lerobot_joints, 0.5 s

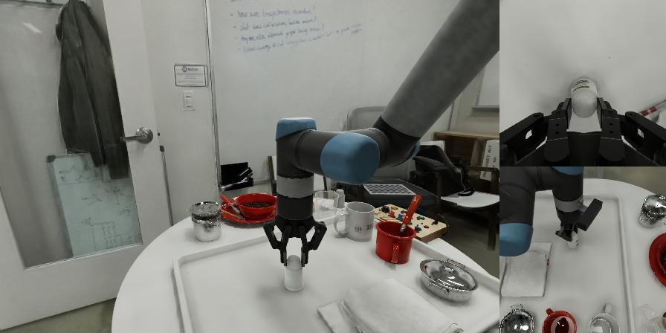R joints -180 -48 106 -148 -90 34, 592 132 81, -1 0 -100, -56 -83 1, 31. Camera 223 434 414, 85 -46 -25, -48 -88 -3
{"j1.pos": -180.2, "j2.pos": -47.6, "j3.pos": 105.6, "j4.pos": -147.6, "j5.pos": -90.0, "j6.pos": 34.0, "grip.pos": 36}

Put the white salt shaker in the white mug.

{"j1.pos": -183.1, "j2.pos": -55.0, "j3.pos": 105.2, "j4.pos": -140.0, "j5.pos": -90.0, "j6.pos": 34.3, "grip.pos": 0}
